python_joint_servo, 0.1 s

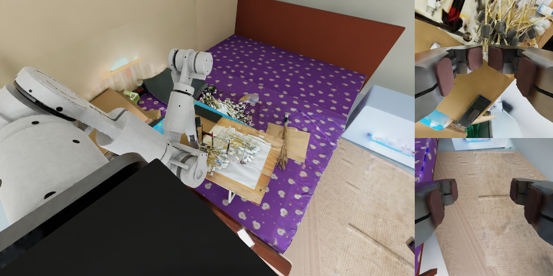R joints 110 -89 72 80 -10 -54 -158, 718 -437 -4, 73 -3 -68, -4 -100 0, 101. L joints -117 -101 75 -111 15 130 61, 435 507 52, 7 -8 -99, -68 -73 1, 13. Torso joints 352. Base. Head 45 50. Camera 44 47 819, 46 45 -76, 70 -71 0
right.servo_j([1.915, -1.547, 1.254, 1.395, -0.179, -0.942, -2.753])
right.gripper.move(0.101)
left.servo_j([-2.038, -1.768, 1.304, -1.930, 0.260, 2.277, 1.060])
left.gripper.move(0.013)
torso.move(0.352)
base.move(0.000, 0.000, 0.000)
head.move(0.778, 0.870)

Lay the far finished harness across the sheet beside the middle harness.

left.servo_j([-2.041, -1.759, 1.292, -1.951, 0.242, 2.300, 1.093])
base.move(0.000, 0.000, -0.001)
head.move(0.776, 0.870)
